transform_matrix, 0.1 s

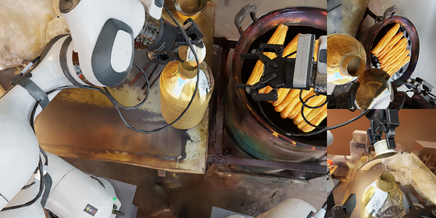R 396 -96 434, 1 94 -34, 99 5 14, 82. L 397 37 472, 33 -55 -77, 43 -64 64, 60. Camera -4 3 1106, 34 9 -94, 25 -97 0
right matrix: -0.151 0.989 0.006 0.396 0.334 0.045 0.941 -0.096 0.930 0.144 -0.337 0.434; gripper: 0.082
left matrix: 0.839 0.430 0.332 0.397 0.543 -0.638 -0.545 0.037 -0.023 0.638 -0.770 0.472; gripper: 0.060

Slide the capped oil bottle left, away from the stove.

right matrix: -0.097 0.994 0.047 0.393 0.580 0.018 0.814 -0.114 0.809 0.107 -0.579 0.395
left matrix: 0.753 0.600 0.271 0.412 0.653 -0.629 -0.422 0.036 -0.082 0.494 -0.865 0.461; gripper: 0.020
